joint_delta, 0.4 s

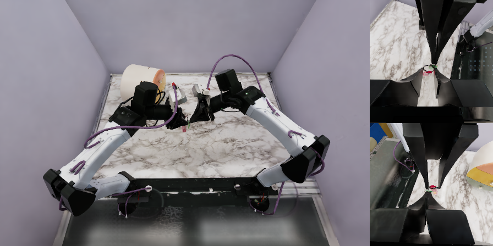R joints 34 88 86 -44 -62 -40, 222 9 291, -22 92 -33, 97 22 -4, 2. L joints -34 69 69 -30 39 13, 228 41 285, 22 -89 -40, -95 -29 12, 29. Camera -113 44 852, 49 -1 -87, -1 -100 0

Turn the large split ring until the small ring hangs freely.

R497498502512494501498 L498500501496510496485
